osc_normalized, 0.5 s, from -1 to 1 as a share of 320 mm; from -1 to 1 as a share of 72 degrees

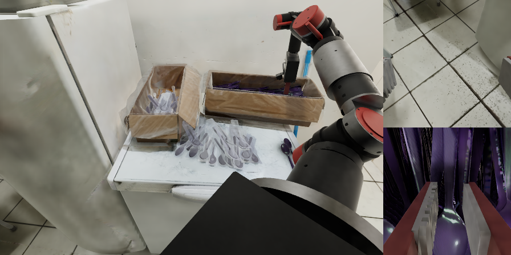R 280 -909 122, -13 -5 -99, 37 -93 0, 16. L 541 387 -181, 74 0 -68, -3 -100 -3, 70. Base. Head -48 40. Camera 82 -43 547, 53 -56 -64, -74 -68 -1

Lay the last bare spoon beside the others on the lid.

[-0.006, -0.003, -0.025, 0.000, -0.001, 0.002, 0.54, 0.000, 0.000, 0.000, 0.000, 0.000, 0.000, -1.00, 0.000, 0.000, 0.000, 0.000, 0.000]
